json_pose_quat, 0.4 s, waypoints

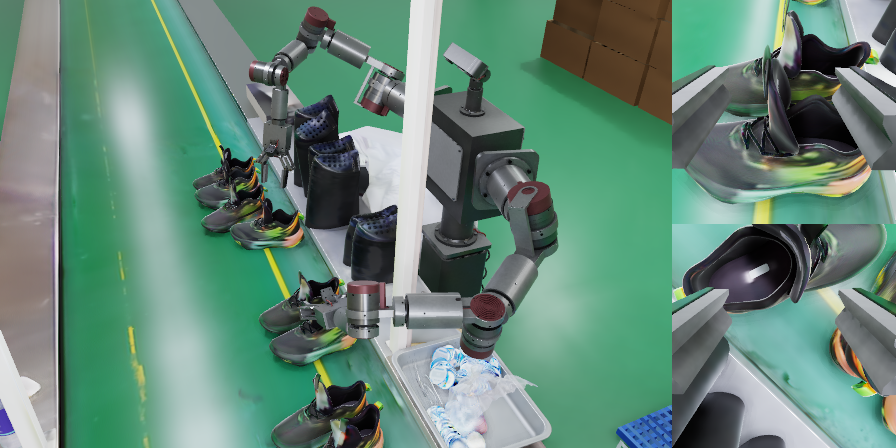R 440 -342 206, 16 13 -98, 72 -69 3, 59. L 492 247 196, -1 -87 -50, -100 -2 6, 59. Camera 874 1405 1267, -29 -77 -56, -94 35 0
{"right": {"position": [0.440, -0.342, 0.206], "rotation": [0.027, -0.915, -0.391, -0.100], "gripper": 0.059}, "left": {"position": [0.492, 0.247, 0.196], "rotation": [0.370, 0.630, -0.592, 0.339], "gripper": 0.059}}

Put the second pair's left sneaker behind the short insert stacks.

{"right": {"position": [0.457, -0.331, 0.131], "rotation": [0.026, -0.915, -0.391, -0.100], "gripper": 0.060}, "left": {"gripper": 0.060}}
